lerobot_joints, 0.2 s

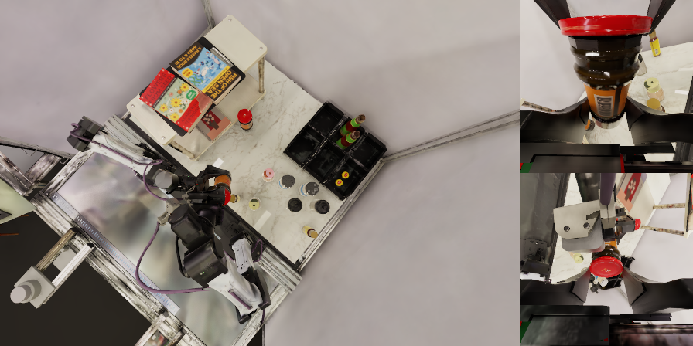R joints 72 67 105 -93 11 -52, 114 -136 349, 35 48 -80, 74 38 56, 66. L joints -80 80 44 37 -26 37, 165 -96 256, 59 -81 0, -65 -48 -59, 64. Camera 200 -243 1024, 9 9 -99, 64 -77 -1
{"right_j1.pos": 72.4, "right_j2.pos": 67.3, "right_j3.pos": 104.7, "right_j4.pos": -92.6, "right_j5.pos": 11.2, "right_j6.pos": -52.2, "right_grip.pos": 76, "left_j1.pos": -80.4, "left_j2.pos": 79.6, "left_j3.pos": 44.0, "left_j4.pos": 36.6, "left_j5.pos": -26.4, "left_j6.pos": 37.2, "left_grip.pos": 74}

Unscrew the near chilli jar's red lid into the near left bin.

{"right_j1.pos": 72.4, "right_j2.pos": 66.6, "right_j3.pos": 106.6, "right_j4.pos": -94.6, "right_j5.pos": 11.2, "right_j6.pos": -53.0, "right_grip.pos": 58, "left_j1.pos": -80.4, "left_j2.pos": 79.5, "left_j3.pos": 44.1, "left_j4.pos": 34.7, "left_j5.pos": -27.3, "left_j6.pos": 36.8, "left_grip.pos": 54}
